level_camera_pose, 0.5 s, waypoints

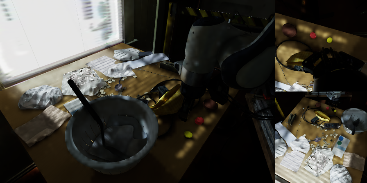R 189 457 415, 4 100 0, -47 2 -88, 29. Camera 534, 1 64 77, 100 -2 0
R547614354504600500453502412029

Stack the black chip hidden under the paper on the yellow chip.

R548616348500600500455500410000
